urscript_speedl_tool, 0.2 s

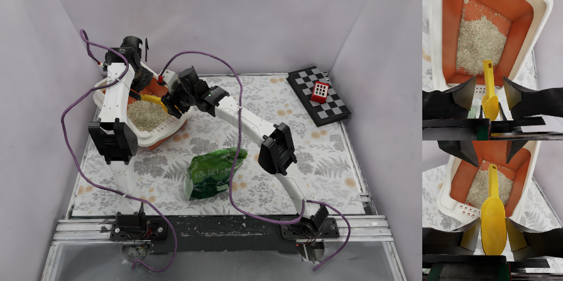R -154 747 600, -73 53 42, 44 -9 89, 58. L -276 724 654, -28 88 39, 44 -24 87, 63. Camera 940, -1 86 51, 100 1 0

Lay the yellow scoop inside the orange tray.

speedl(in_tool([-0.001, -0.004, 0.016, -0.01, 0.03, 0.00]), a=5) # right
rq_move(206) # right
speedl(in_tool([0.000, 0.000, 0.000, 0.00, 0.00, 0.00]), a=5) # left
rq_move(81) # left
